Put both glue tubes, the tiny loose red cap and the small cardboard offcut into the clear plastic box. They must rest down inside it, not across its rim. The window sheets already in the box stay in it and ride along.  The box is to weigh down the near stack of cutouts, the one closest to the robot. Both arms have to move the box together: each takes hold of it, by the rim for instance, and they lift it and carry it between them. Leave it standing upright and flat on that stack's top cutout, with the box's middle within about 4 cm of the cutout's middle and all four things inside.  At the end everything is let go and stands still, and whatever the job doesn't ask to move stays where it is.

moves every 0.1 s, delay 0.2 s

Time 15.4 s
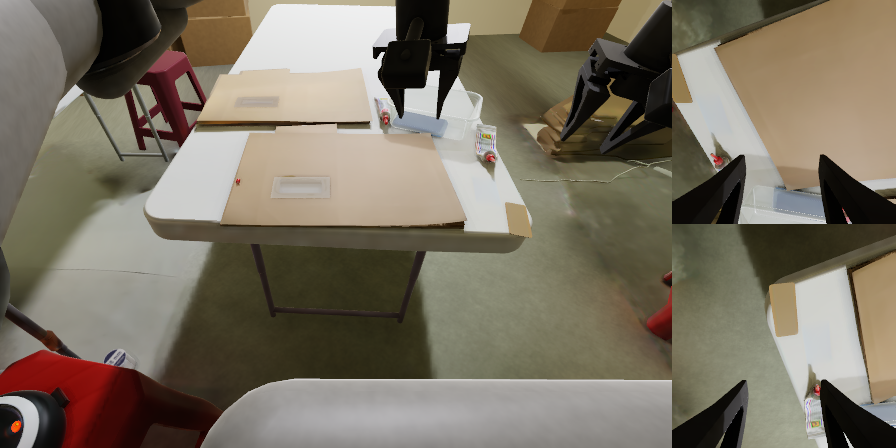C547 R577556337486599506408485535045e615513257 L530556355516599496408517535046e462510305

B520502500
B520503500
B520503500
B519503500
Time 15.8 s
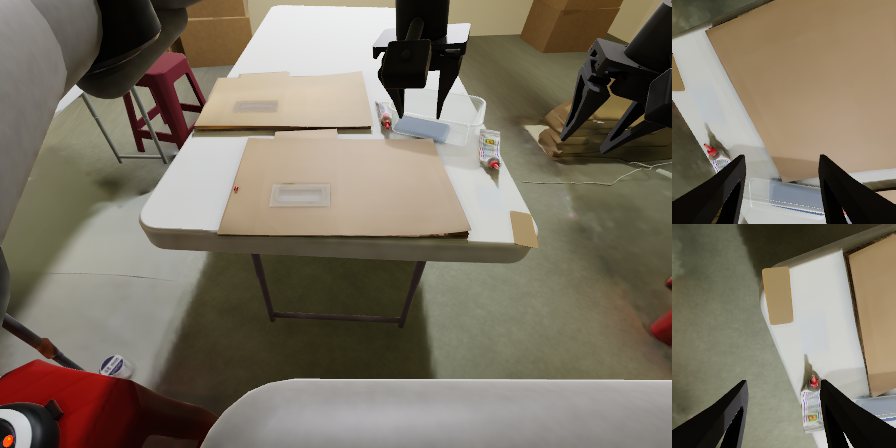C546 R574559337486599505407485533045e615515257 L527559353516599497407517533046e460513302

B519502500
B519502500
B520502500
B520502500
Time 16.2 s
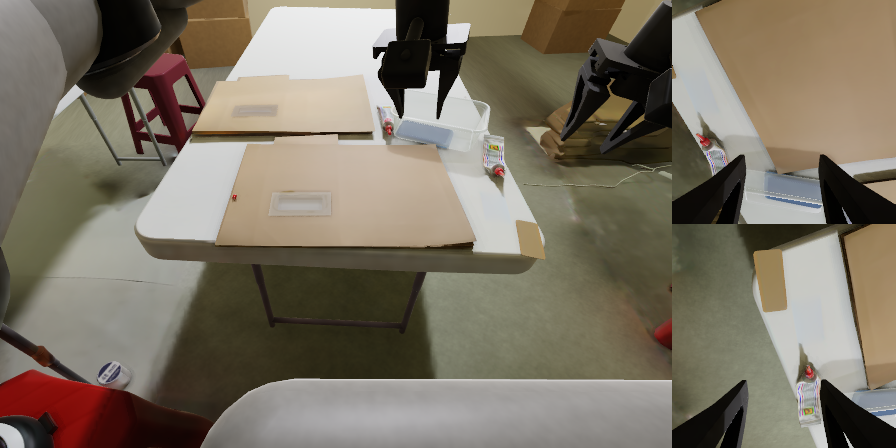C547 R577557338486599506407485534045e617513259 L530556355516599496407517534046e463511304

B520502500
B520502500
B519502500
B519502500
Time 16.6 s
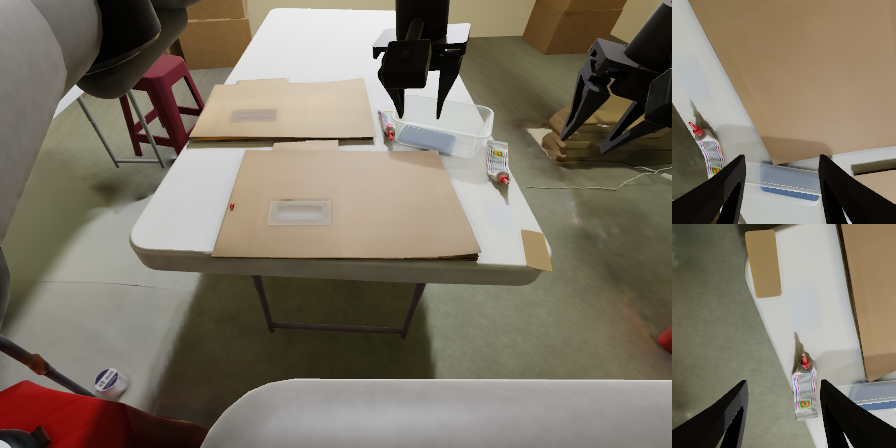C546 R579557336486599506407485534045e619513256 L532557353516599496407517534046e464511303

B519502500
B520502500
B520502500
B520503500
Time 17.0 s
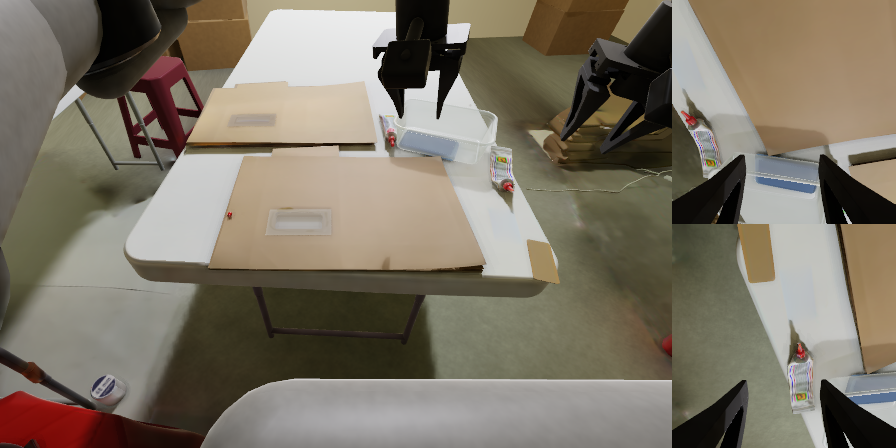C547 R579558339486599505407485533045e621515260 L532558355516599497407517532046e465512304

B520503500
B520503500
B519502500
B519502500
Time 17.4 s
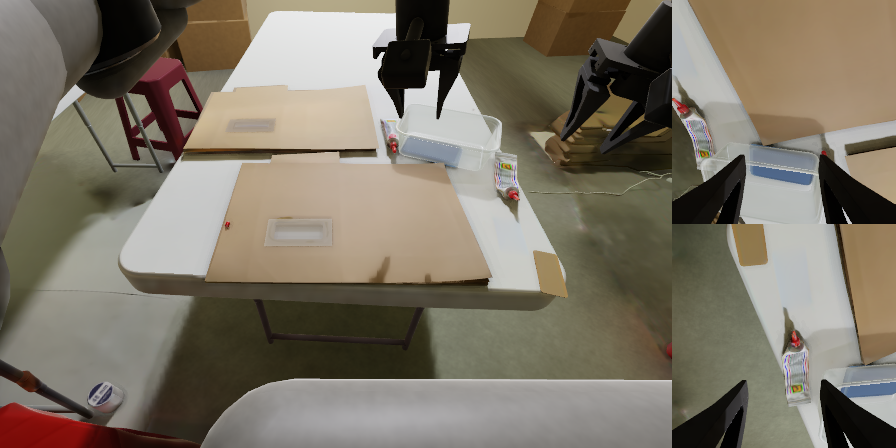C546 R576557340486599506407485534045e616513260 L529557357516599496407517534046e461511307

B519502500
B519502500
B520502500
B520502500
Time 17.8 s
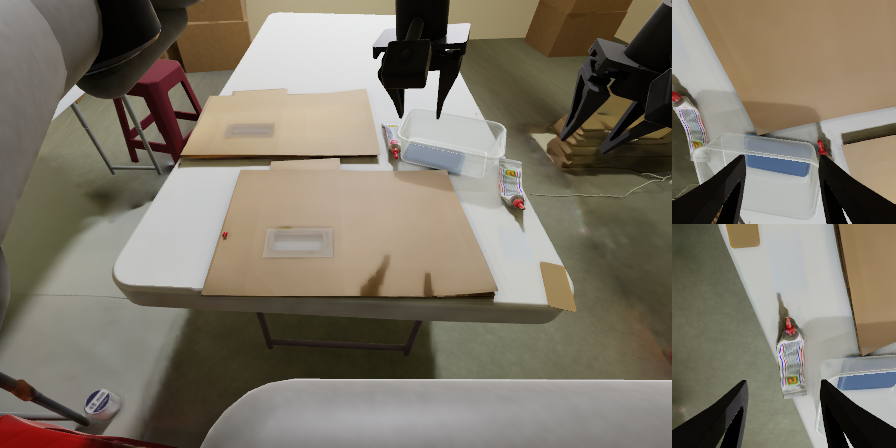C546 R576558346486599506407485534045e616514266 L528558362516599496407517534046e461512312

B520502500
B520502500
B520502500
B519502500
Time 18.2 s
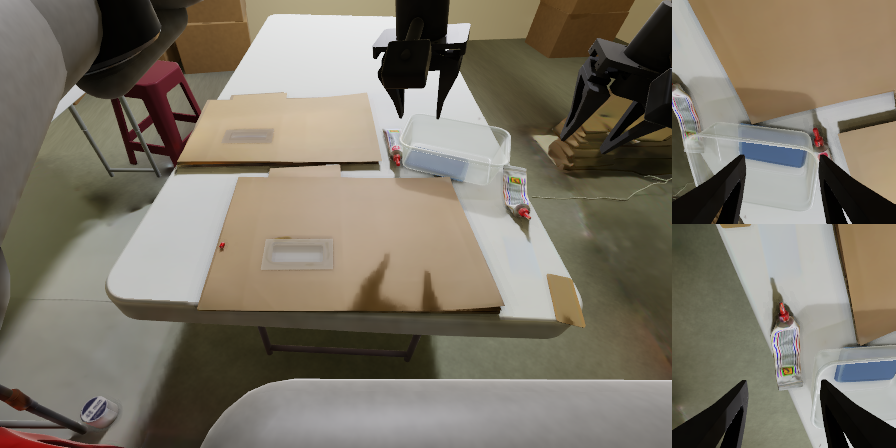C547 R576555335486599506407485533045e616511256 L529554352516599497407517533046e462509301

B519503500
B519503500
B519503500
B520502500
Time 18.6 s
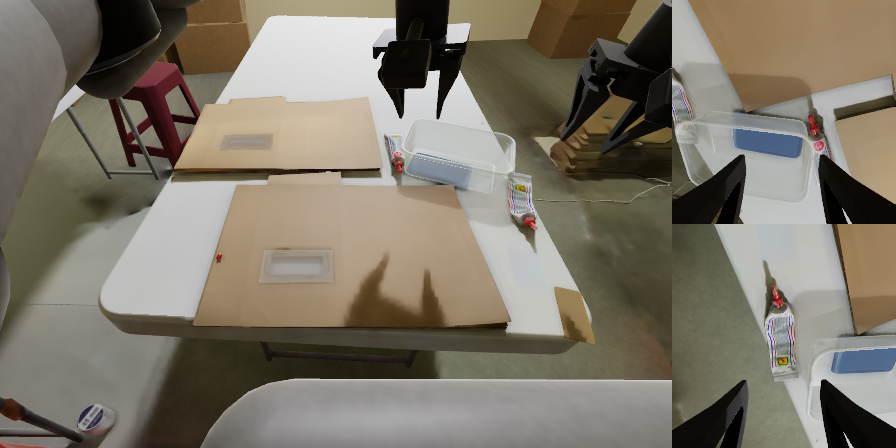C547 R577557340486599505407485533045e618513261 L530557356516599497407517533046e463511306

B520502500
B520502500
B520502500
B520502500
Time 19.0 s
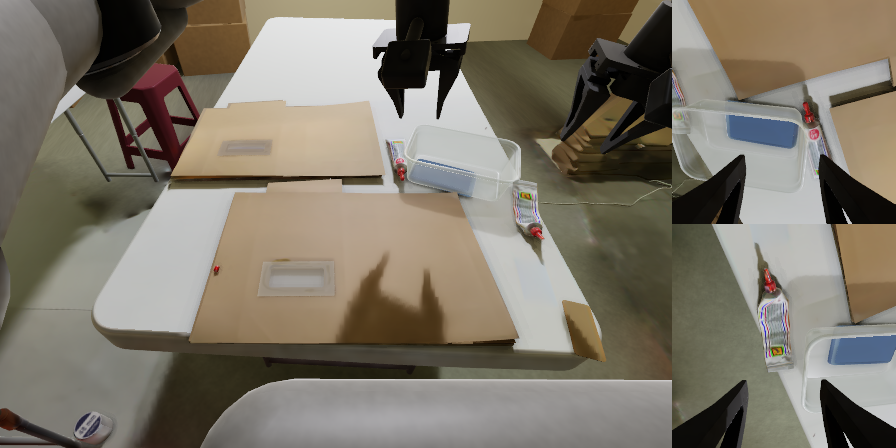C548 R575560338486599506407485533045e616516258 L528560354516599497407517533046e461514303

B519502500
B519502500
B519502500
B519502500
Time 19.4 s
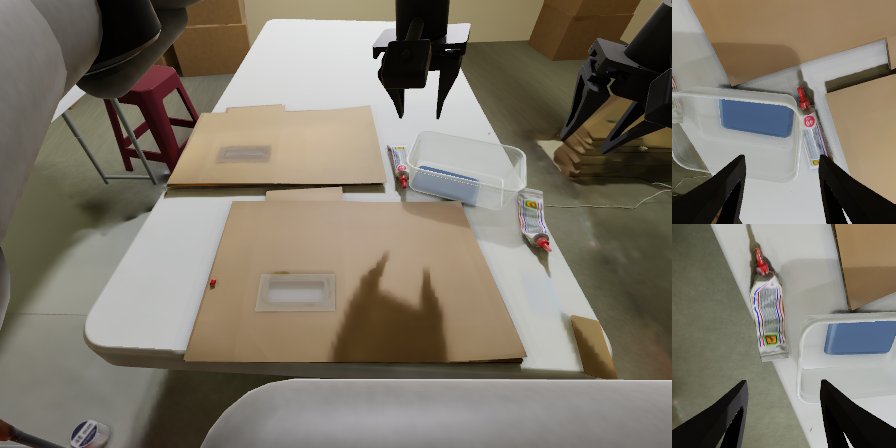C546 R574555339486599505407485533045e614512260 L527555355516599497407517533046e460509305

B520502500
B520503500
B520503500
B515502500
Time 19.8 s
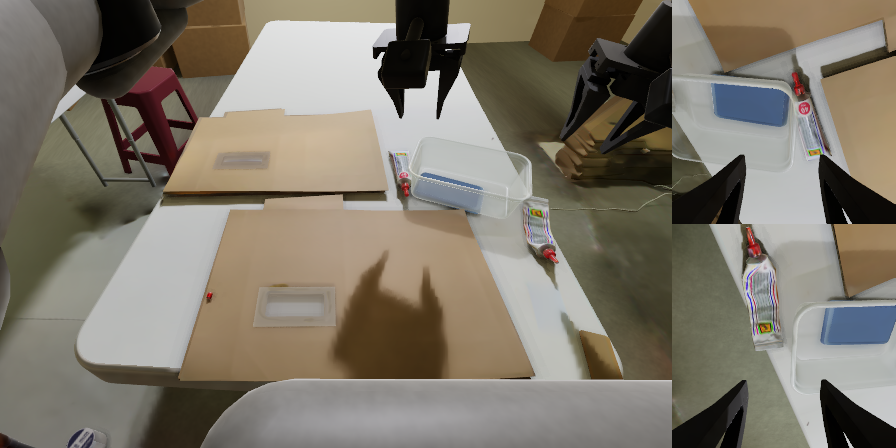C548 R579559338486599505407485533045e620515258 L532559354516599497407517533046e465513303

B510502500
B505501500
hold
hold
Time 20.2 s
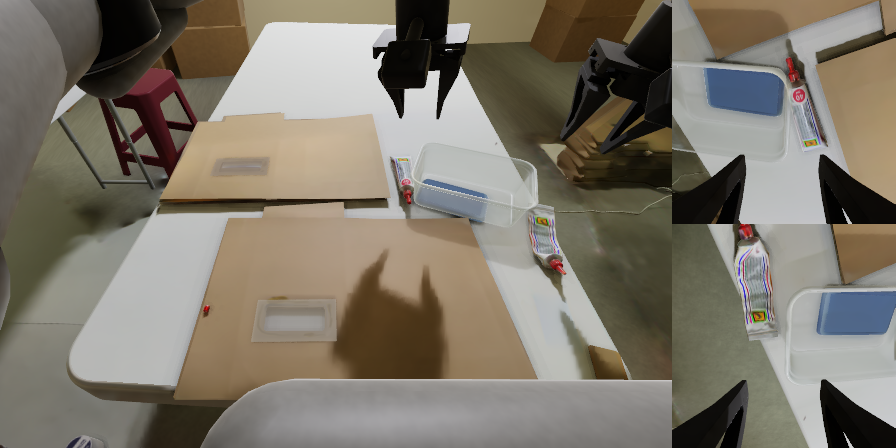C546 R576556339486599506407485534045e616513259 L529556355516599496407517533046e462510304

hold
R499505501 L501505502
R499510502 L502510503501500500500
R498523507499501500500 L504522506502501499500
R496534509 L506531508e504511505
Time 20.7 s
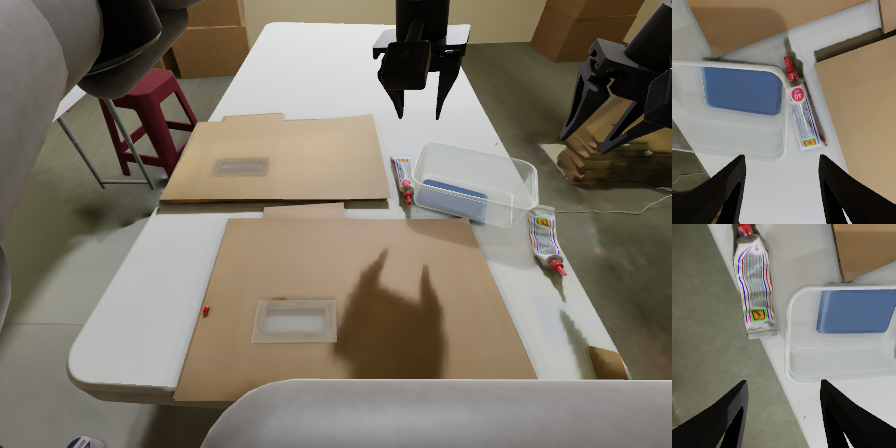C547 R575560338486599506407485533045e616517258 L527561354515599498407515533046e461514303

R495526505 L505523505e507503502
R495525504499500501500 L504522504501501500500
R496527507500501501500 L506523506502502499500
R495530505e500509507 L507526503
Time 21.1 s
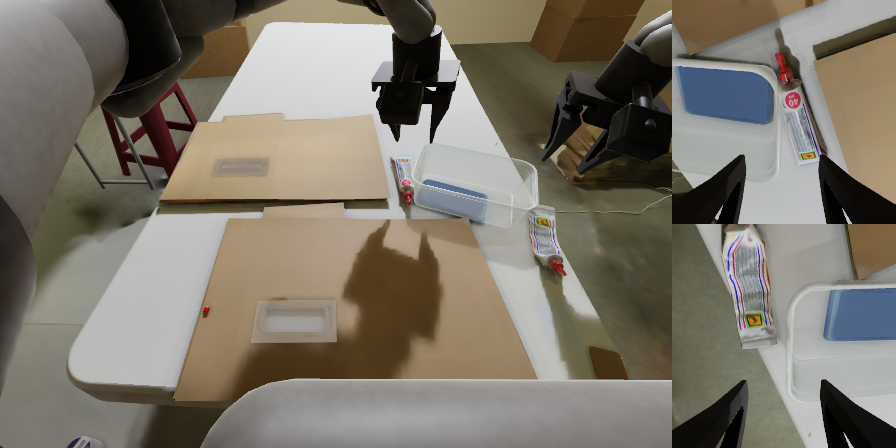C547 R574570341487599506407486534045e616521261 L528571357515599500407514534046e462519304

R495526502e499507505 L506524500
R496517504501500500493 L506518500500500498492
R498515505502501500493 L507517501501500498492
R497518501 L505516500
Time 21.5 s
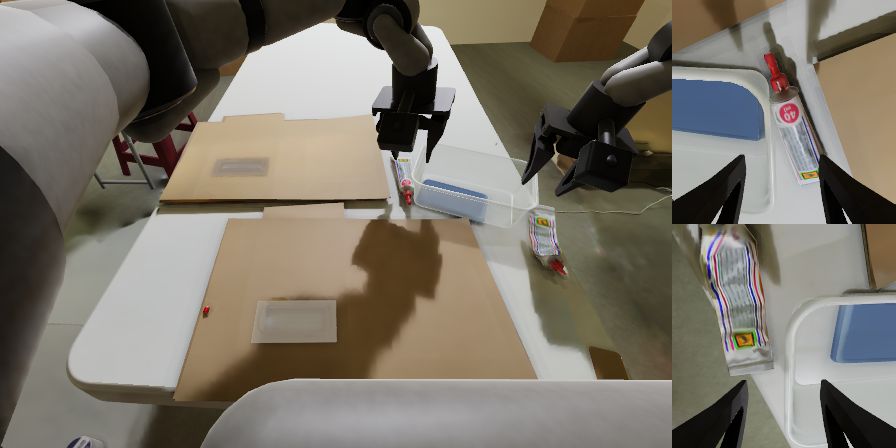C547 R573580342486599505407485535043e616525263 L530581357516599500408515536042e462524306

R496516500 L503513500
R497509500499500500462 L504505500500500499463
R498505499499500500462 L503501500500500499463
R499503499500500500476 L502499501500500499477
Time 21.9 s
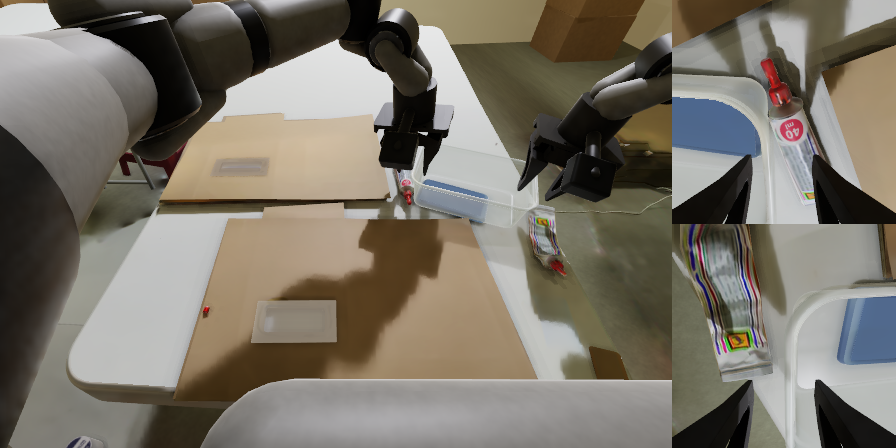C547 R572585343486599506408485536024e616526264 L530586357515599500408514536024e461528307

R502503499500500500495 L499499502500499500495
R502503499499500499495 L499500502500499500495
R502503499499500499495 L498500502500499500495
R502497498 L498495502
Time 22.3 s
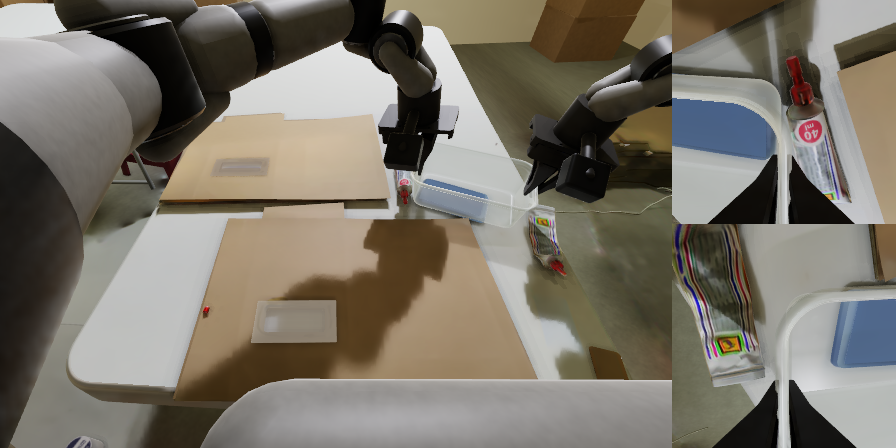C547 R571585343485599506408483536006e616527264 L532586357517599500408516536006e462528307

R502492498 L499490501
R501483499 L499481502
R501476499 L501473502
R501478499 L501475502
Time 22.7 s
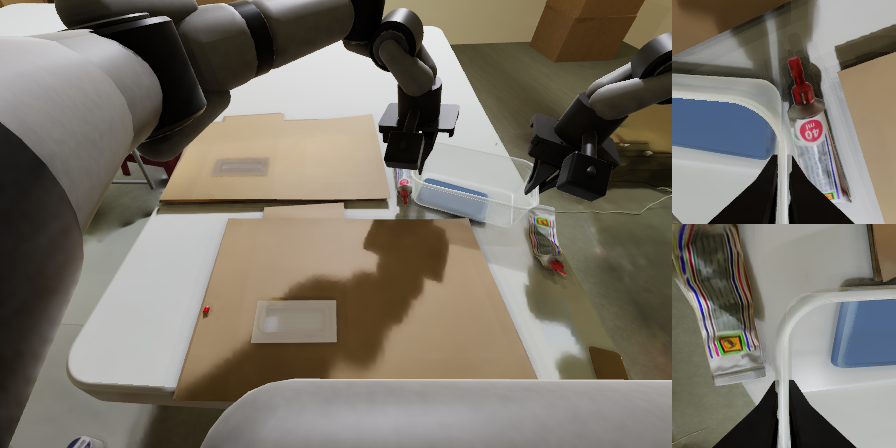C547 R571583343485599505408484536006e616526264 L532584356517599499408516536006e462527307

R501483499 L500481501
R501492499 L500490501
R501497499 L500495501
L500498501
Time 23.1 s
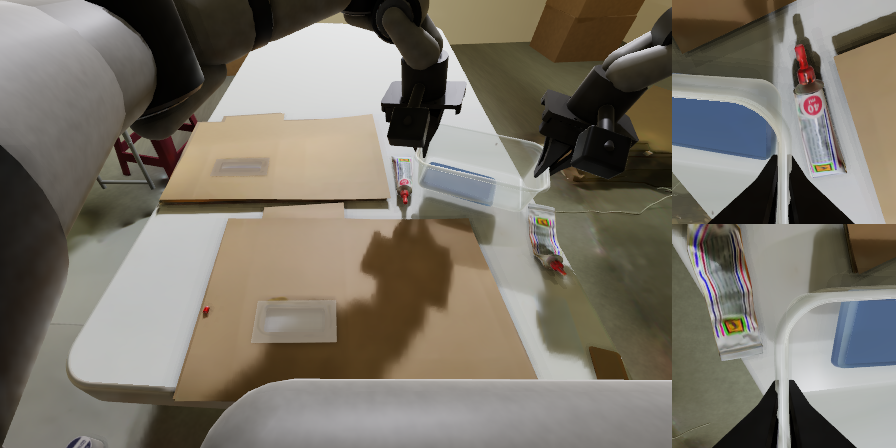C547 R571576343485599506408484536006e616524263 L532577357517598499408516536005e464523306

L500498501
L500498500
L499498501
hold
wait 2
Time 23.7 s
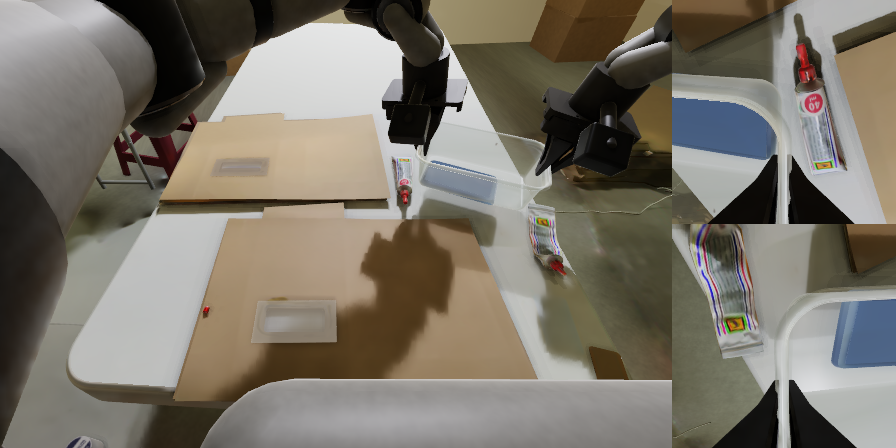C547 R572575343485599506408484536006e616523263 L532576357517598499408516536005e463522306

hold
R495500496500499500495 L494499495
R491500492500497500495 L489500490500498500495
R482500486500496500495 L479499482500496500495
R476500483500495500495 L472499478500494499495
R476499485501495501495 L472498479500494499495
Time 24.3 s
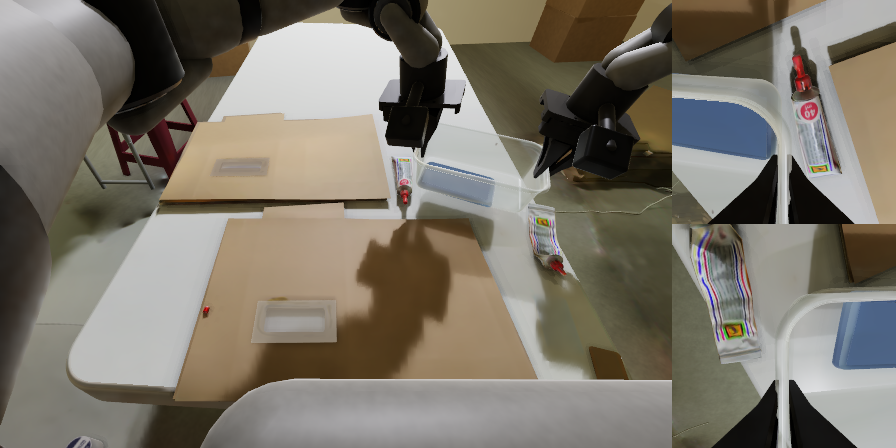C547 R569576340486599505407485533006e616523263 L529576353516599500407515534005e457520303

R477499486501495501495 L473499479500494499495
R476499484501495500495 L473499477500494500495
R475499483501495500495 L472499477500494500495
R475499484501494500495 L472499477500494499495
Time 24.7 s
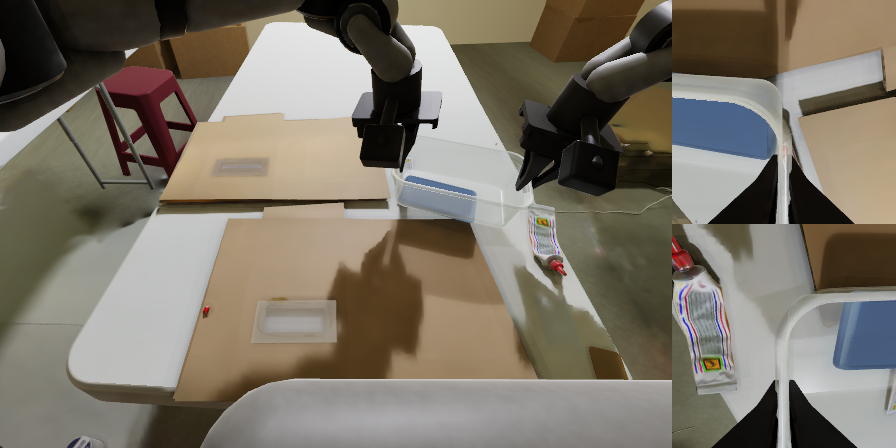C547 R559576333485599503405485526006e616521261 L519576343517599501405516527005e444515295

R475498484501494500495 L471499476500494499495
R475499484501495500495 L471499477500494499495
R475499484501495500495e496493501 L472499477500494500495
R475499484501494500495e495493502 L472499476500494500495
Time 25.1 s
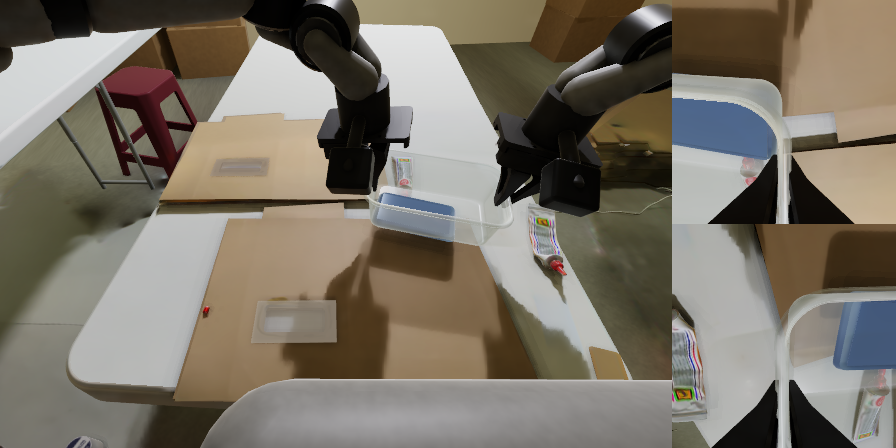C547 R550576326485599501403485519006e615520261 L509576333517599502403516521005e433510284

R475497486502494500495 L473498477501494499495
R475496487503494500495 L472497478501493499495
R474499485502494500495 L471500476501493500495
R476499485501495499495 L473500477501494500495
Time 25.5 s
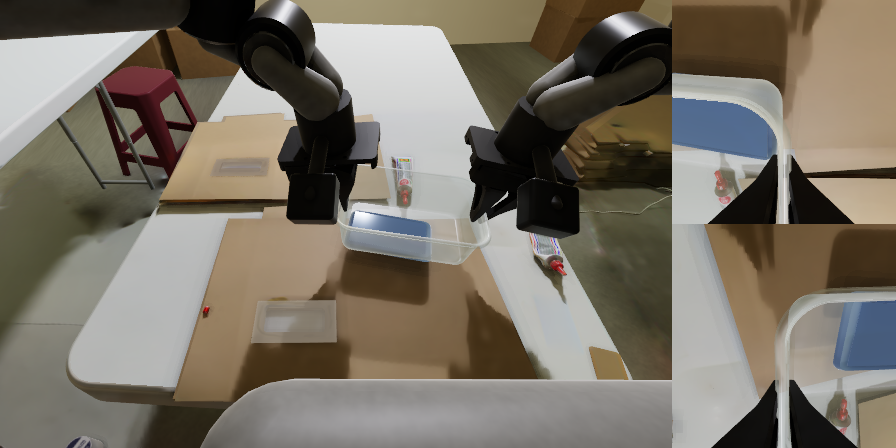C547 R540576319484599500402484512006e614519263 L499576323516599503402516513005e425506271

R476500485502495499495e493494507 L473501478501494500496e484498462
R475501485502495500495e492492508 L472502477501494500495e486499460
R479499489502495500494 L477502482500494499495
R485503495502497500494 L483506489501496500496
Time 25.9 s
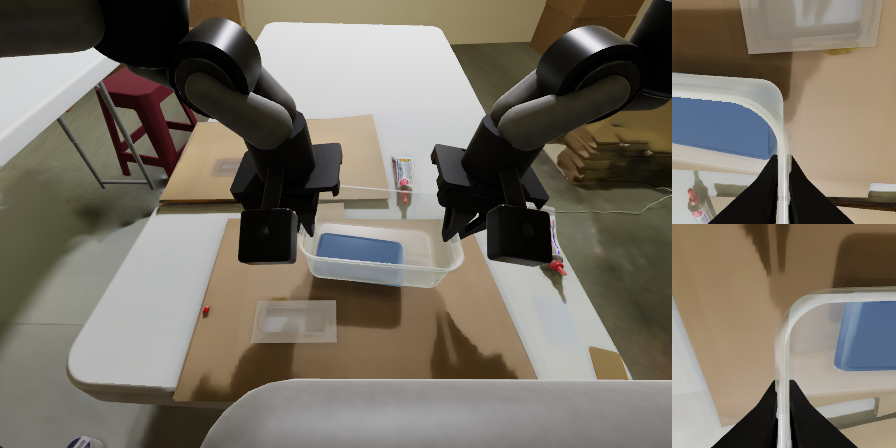C547 R530577312485599498401485505006e613520266 L489577312516599504401516506005e420504258

R489509494501498500494 L487511491501497500496
R492512496e494494503 L491514494
R494514498e494491501 L493515497
R497509501 L496513501
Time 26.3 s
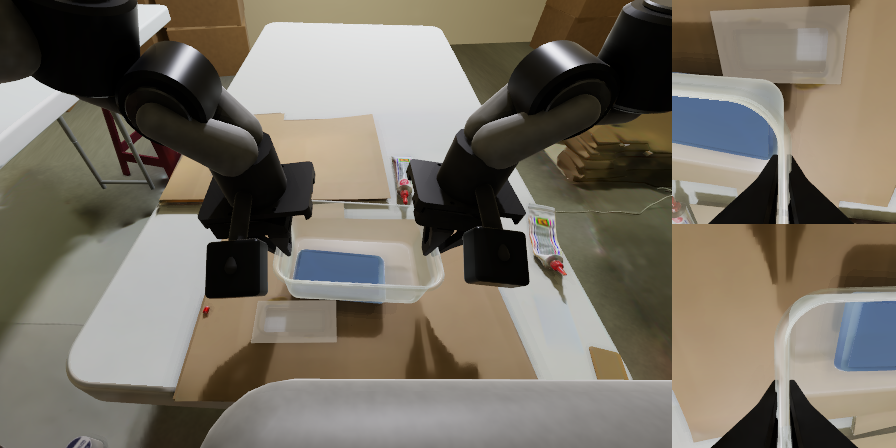C547 R525581309485599498401485501007e611520268 L484580308516599505401516502005e418505250

R498508503502499500494 L497512501
R499506502501499500520 L497509501500499500522
R499504501501500500520e498497500 L497505501500499500522
R499503500500501501517e498496499 L499503500499499500517
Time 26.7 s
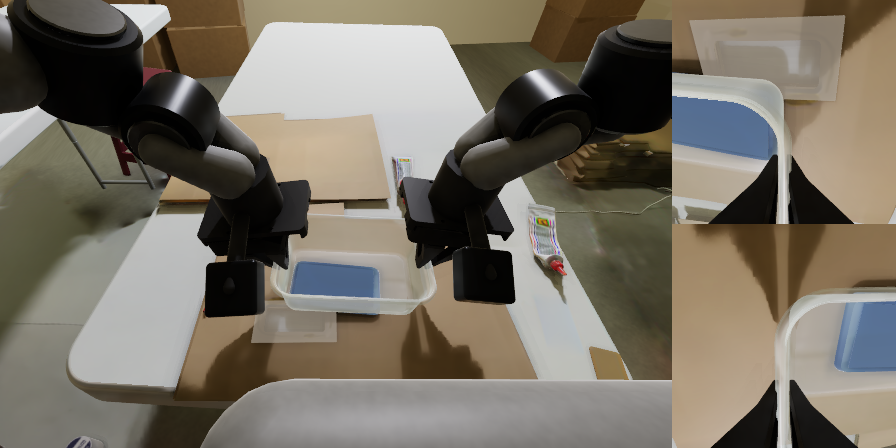C547 R525583309486599500401486499009e610519268 L483583308516599506401516502008e417505250

R497496506502501502500 L501502498
R496495508503501502500 L501502498e503497500
R496495506502501502500 L502502498
R497497503 L503500499
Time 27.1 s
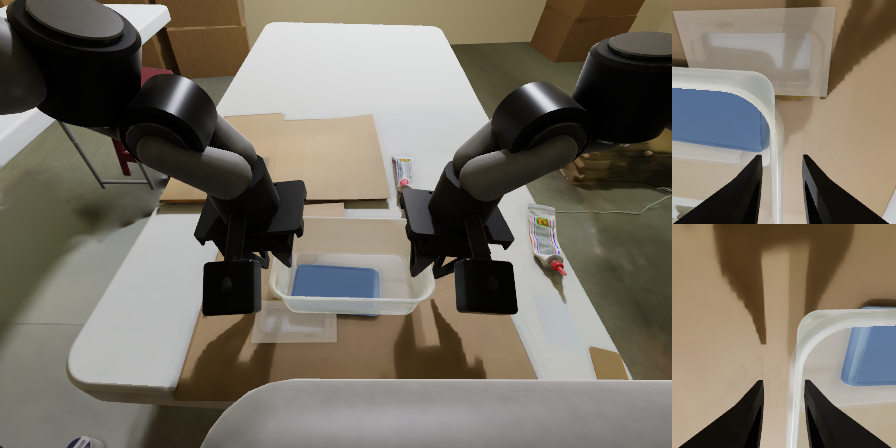C547 R525585308487599498401487499025e609518268 L481584309514599506401514500025e417505249

R499492502 L503493498
R501486502 L500486498
R508475498500501500500 L495477498500496500500
R516469494500502499500e498472472 L491472498500492501500
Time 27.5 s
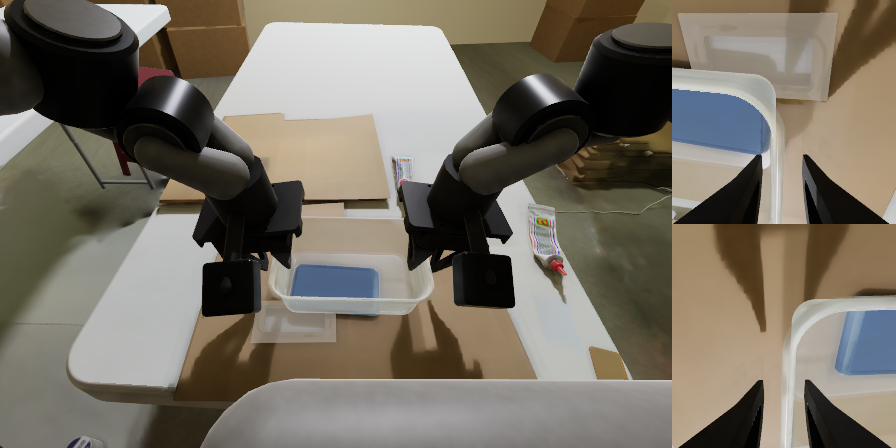C547 R524582309485599499401485499025e609516266 L483582308516599505401517500025e418504248

R526479488500504497507e499471461 L490480499500488502500
R530492484501506496507 L492491499500487502500
R532500480500507497500 L493497498499486501500
R531501477500506497500 L493500496498486501500
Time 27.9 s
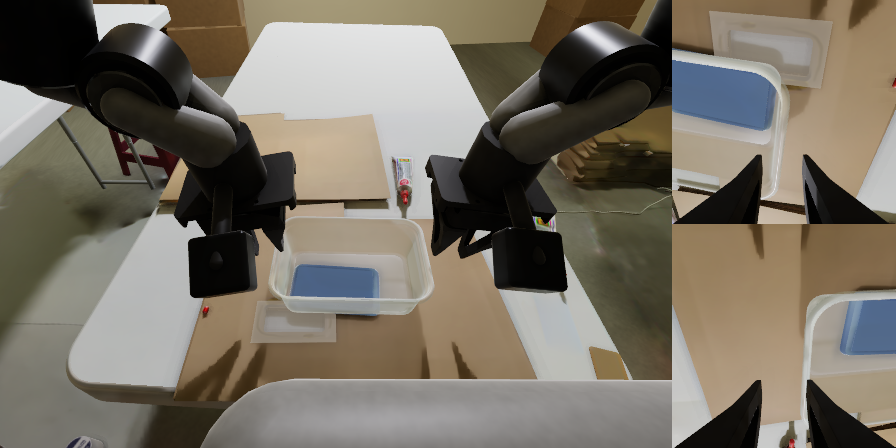C547 R534575305488599500401488505031e609508255 L480574308514599507402515487025e418503242

R533501479500506496500 L493501497498486501500
R532501479499506497500 L494502496498487501500
R520500487500504498500 L495501497499492501500
R520501487500504498500 L495501497499492501500
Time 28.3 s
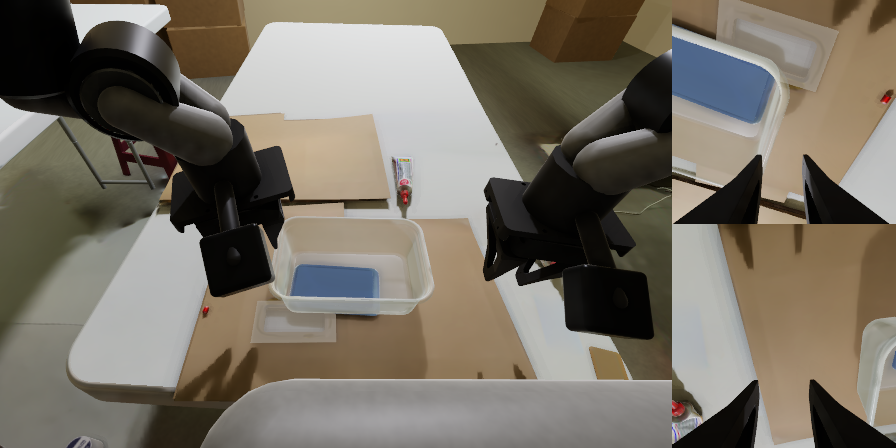C547 R546575297493600500401493512031e609505238 L478574307512599507406514469025e418503238

R524502481500504497500 L494502497498488501500
R532502478500506496500 L493502496498486501500e506497487
R520500487500504498500 L496501497499491500500e506496490
R520502487500504498500e493511472 L495498501501490501500
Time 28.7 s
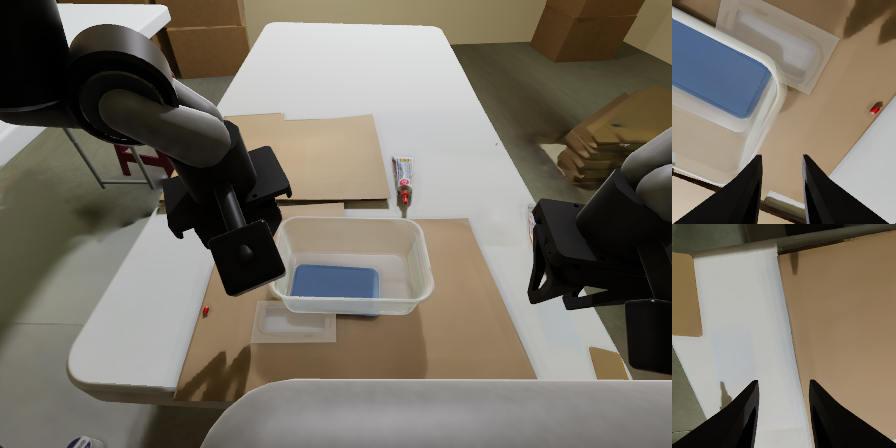C547 R556576290497600500402497518031e607504225 L477575305511599506412512455025e419503234

R525506483500504498500e492515468 L496498500500487501500
R530504486502504496500 L495502496498488501500
R527505491503503496500 L493503496497485501500
R525513486 L492502496497481501500
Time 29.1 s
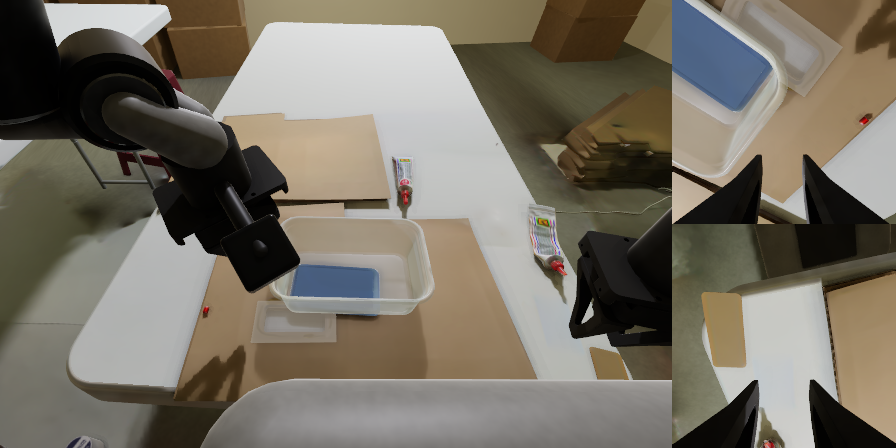C547 R564578284498600500403498523031e604507214 L475574306508599507419511443025e420502231

R519514487500501500515 L492502494498480501500
R513511492500501500515 L492502495498480501500
R506506496500501500509e500510494 L492503495497480501500
R502502498e501510496 L491503495497480502500
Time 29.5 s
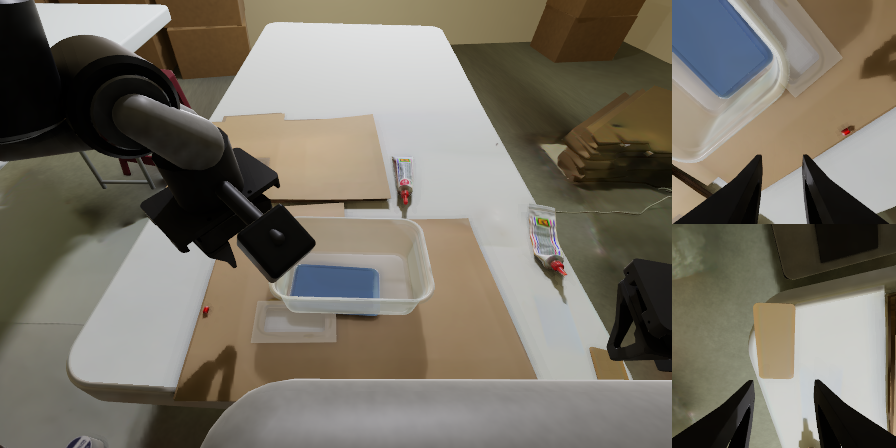C547 R572583280501600500403501524045e601510207 L473575305505600506437508422025e420503228

R501497502 L491504494497480502500e507496494
R499498501 L491504494498480501500e507495494
L489503498500480502500
L489504498500481502500
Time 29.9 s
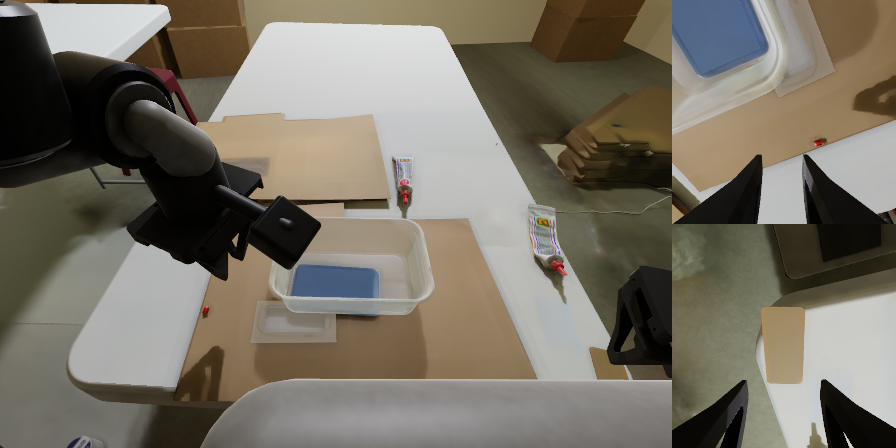C547 R572583280500600501403500525045e601512205 L469577301503600501463502407025e421503226

L488512493498485501500
L488513494498489501500
L489511495499492501500
L490510496500493501500
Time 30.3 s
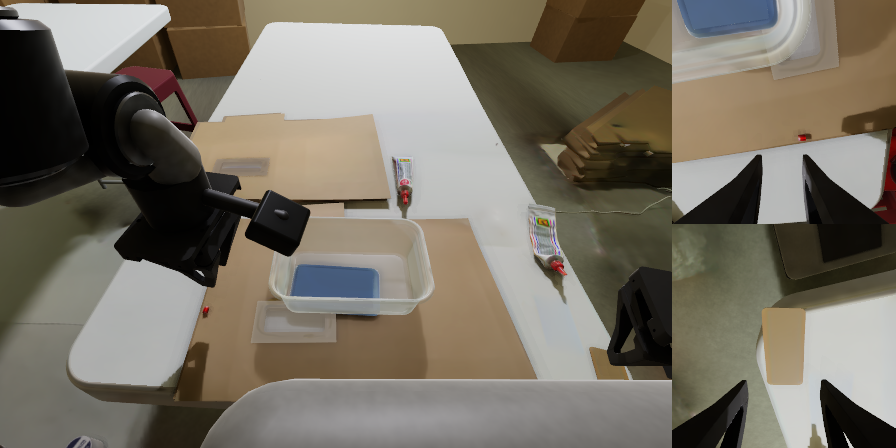C547 R572584279501600500403500525045e601513205 L465579300501600501484501401025e422503225

Re502506499 L493508496500495500500
Re502507499 L493506498e504498495
R502497504 L493507498e504498495
R500498502 L492505501
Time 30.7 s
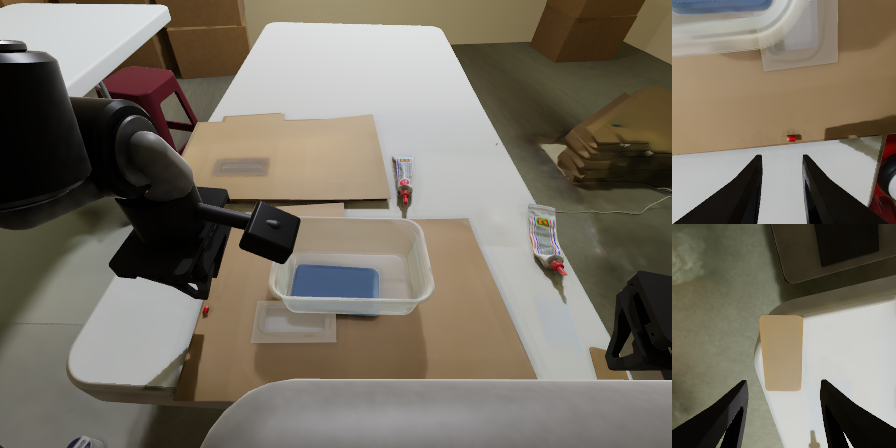C547 R572584279500600500403500525045e601513205 L463582298502600499491500400025e422503224

R499501498 L494504501
L493506499501499501500
L494504500
L495501502
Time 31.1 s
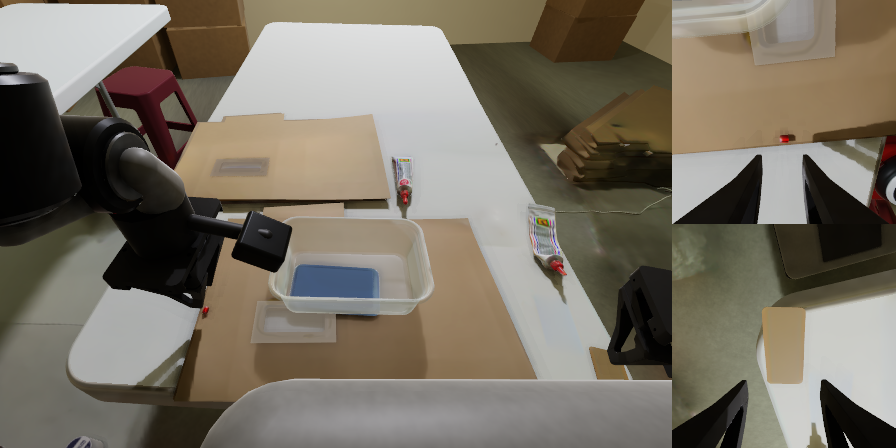C547 R572583279500600500403500525045e602514205 L461584298501600499491499400025e423503223

L496501502
L496501501
L496501501
L496501501
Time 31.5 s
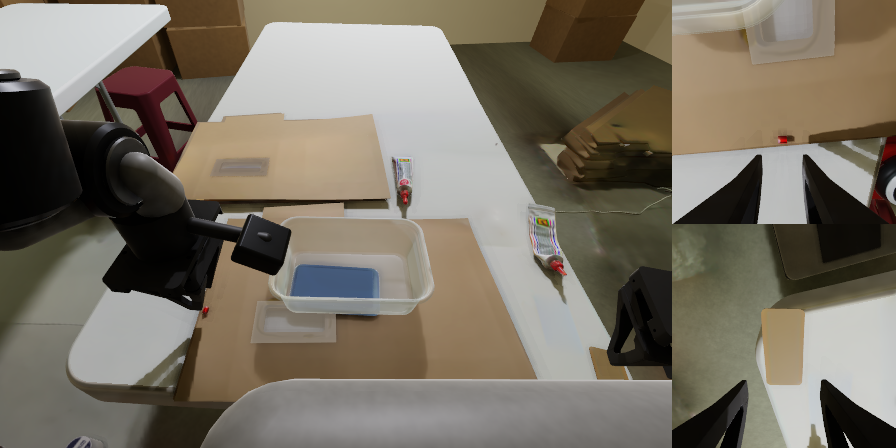C547 R572583279500600500403500525045e602514205 L461584298501600500491500400025e423503223

L497501501
L498500501
hold
hold
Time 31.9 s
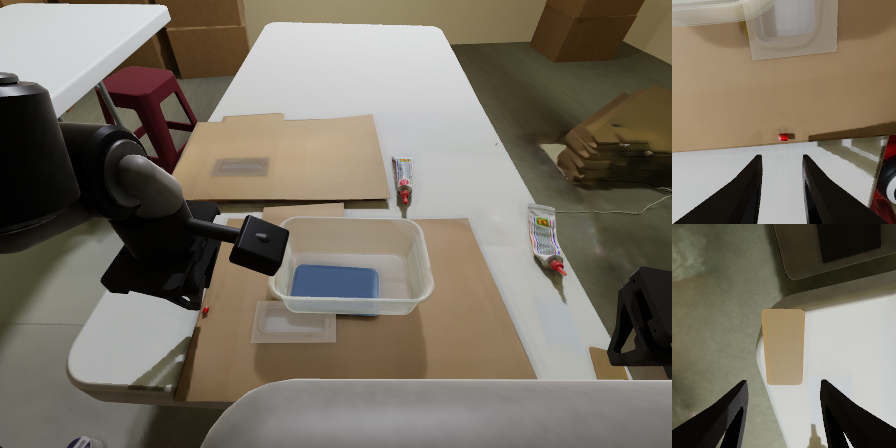C547 R572583279500600500403500525045e601514205 L461585298500600500491500400025e423504222

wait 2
R499505497 L500507499
R498509494 L500513498
R498514491501499500500 L500516497
R497514491 L501515498
R497511493 L501512499
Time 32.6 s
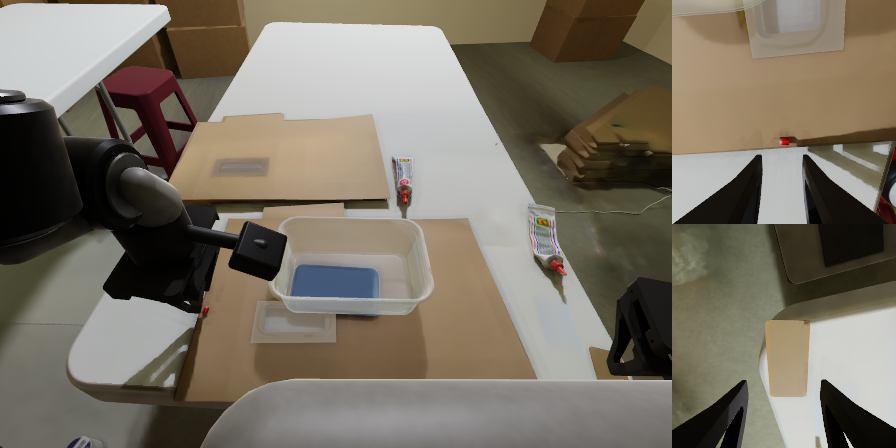C547 R572587277501600499403501525045e601515204 L460588298501600501492502400025e422504223

R498509498 L501509499
R498509500 L500506499
R498509501 L501505499
R499506502 L500503499
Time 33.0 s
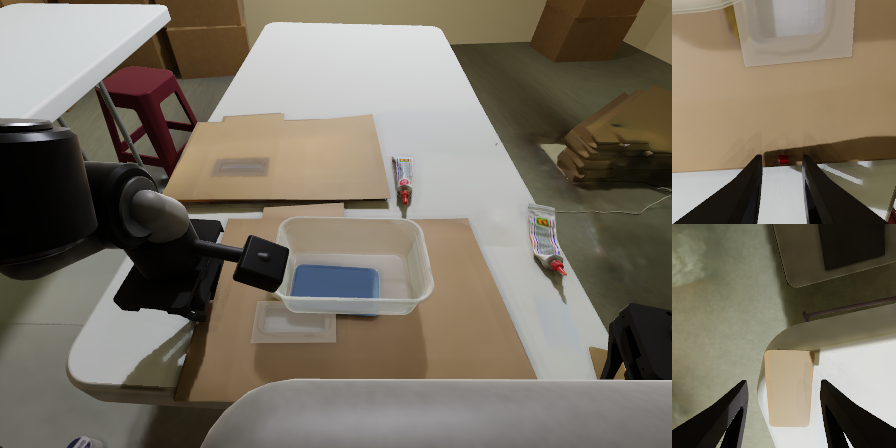C547 R572592275500600499403500524045e600517202 L460591298501600501492501400025e422503225

R500505502 L500504499
R500505502 L500506499
R499506502 L500506499
R499508501 L500506498
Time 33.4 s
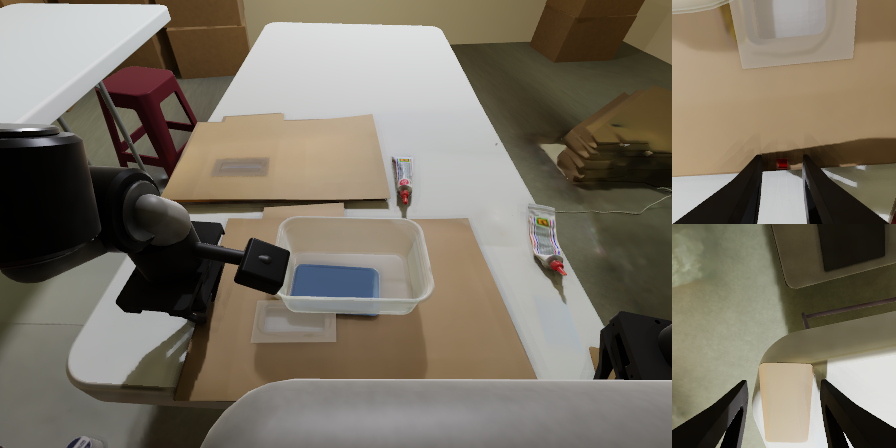C547 R571594275500600500403500523045e601518202 L460592298501600502492502400025e422503226

R500500500500500500500 L500500500500500500500 B500500500
R500500500
R500498501
R500496500
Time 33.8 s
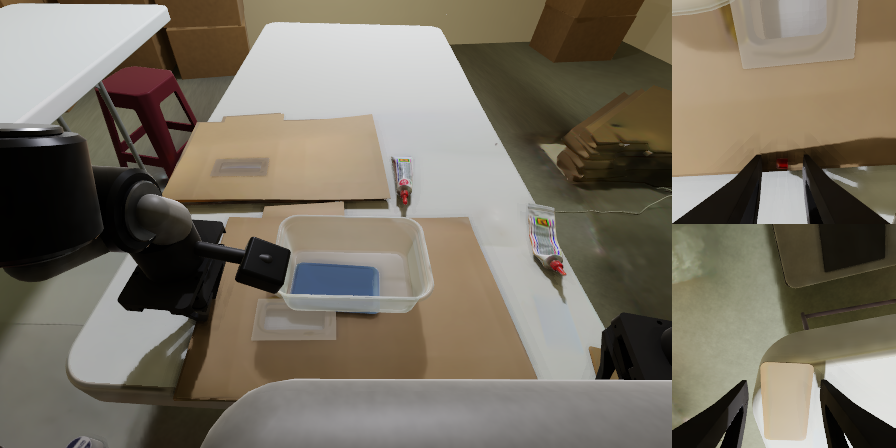C546 R572594272500600500403500524045e600519199 L461593298501600503490503401026e422504226

R501496500
hold
hold
hold
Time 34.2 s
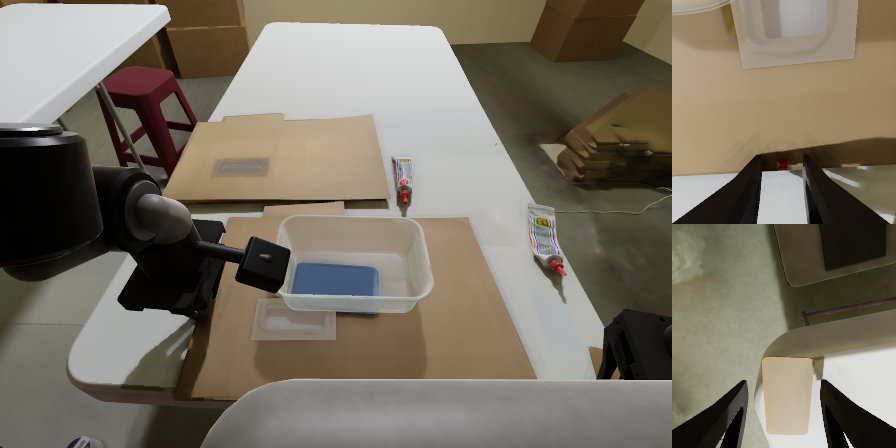C547 R572592275501600500403501523045e600518202 L460592299501600503491503400026e422503226

R499503500
R499506500
R499505500500500500475 L500501500500500500475
R500502501501500500475 L500501500500500500475
R500500502501500500485 L501501499500500500487
R500500501501500500490
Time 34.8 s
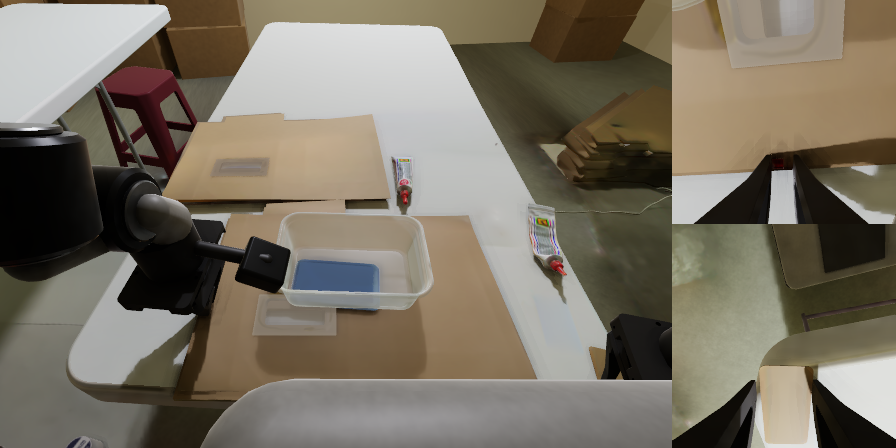C547 R571593274500600500403500523031e600518202 L460592299501600503491503400005e422503226

R500500501500500500490
R500500501500500500490
R500495501 L500497500
R500491501 L500494500
R501480508 L500485500
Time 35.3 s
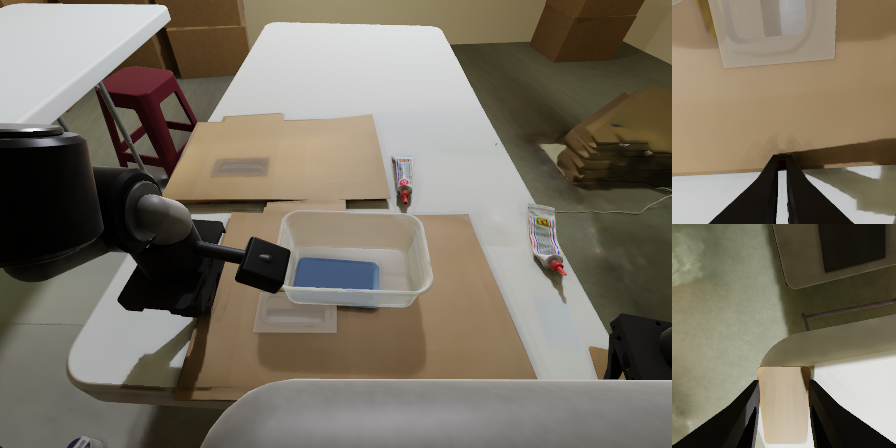C547 R571593275500600500403500523031e601518202 L460592299501600503491503400005e422503226

R501474513 L501477501
R502469521 L501468503
R503469524 L502461504
R503472524 L503464503
